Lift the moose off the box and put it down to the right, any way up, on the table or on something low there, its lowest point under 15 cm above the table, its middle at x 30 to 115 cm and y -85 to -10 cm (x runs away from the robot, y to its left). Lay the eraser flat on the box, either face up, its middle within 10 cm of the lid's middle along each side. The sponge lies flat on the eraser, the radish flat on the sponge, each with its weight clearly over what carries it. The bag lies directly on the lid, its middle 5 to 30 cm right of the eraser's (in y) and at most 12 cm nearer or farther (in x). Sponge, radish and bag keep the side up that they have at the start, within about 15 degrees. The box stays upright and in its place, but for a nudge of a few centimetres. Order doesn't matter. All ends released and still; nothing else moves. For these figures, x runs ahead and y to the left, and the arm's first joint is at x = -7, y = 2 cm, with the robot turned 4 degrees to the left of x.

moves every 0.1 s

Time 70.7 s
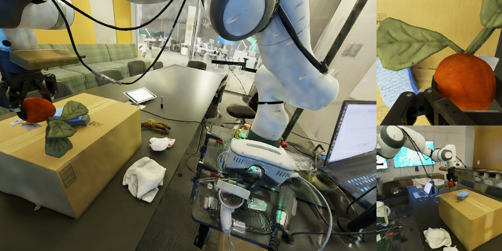C532 R398567346497600499485498401065e519482350

R485494552502493499490
R484501549502492500490
R483502541502492500490
R483502534502493500490
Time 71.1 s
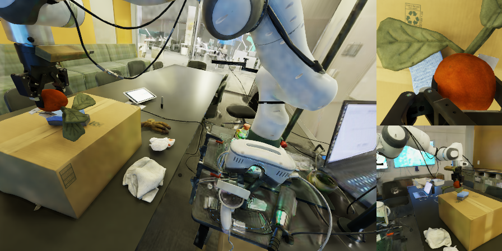C532 R396566360498600499488498401065e518483356

R483501527502493500490
R484500521502494501490
R485499517502494501490
R486499515502494501490
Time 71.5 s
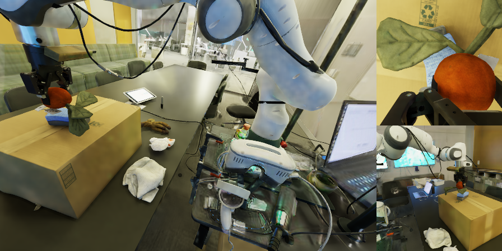C532 R395567366498600499490498400065e516484359

R486498514502495501490
R487499513502495500490
R487499513502495500490
R487499514502495500490
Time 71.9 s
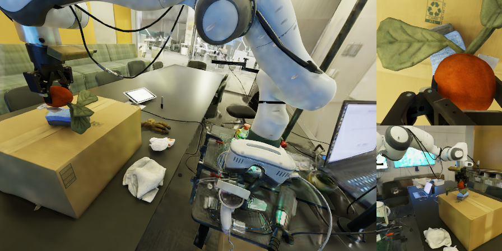C532 R394567369498600499492499400065e515486360

R487499514502495501490
R488499511502496501490
R489499508502496500490
R489498505502496500490
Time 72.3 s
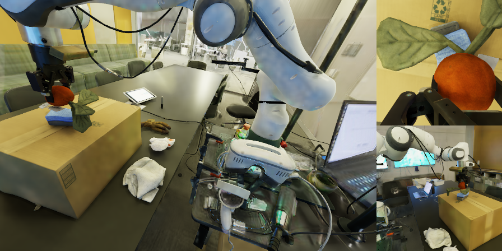C532 R393567371498600499492499400065e515487361

R490498504502496500490
R490498504502496501490
R490498505502496501490
R490497504502497501490
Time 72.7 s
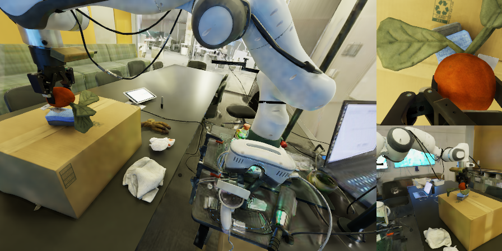C532 R394569372499600499493499400065e514488361

R489493502501497502490
R489488499501498503490
R491486496500498503490
R494488496
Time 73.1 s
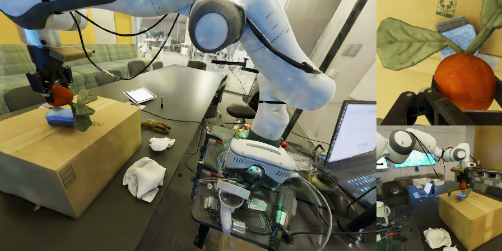C532 R391568373498600500496500400065e513490363

R498493497
hold
R502502500
R502502501
R502502500
R502502500
R502502500
R502501500
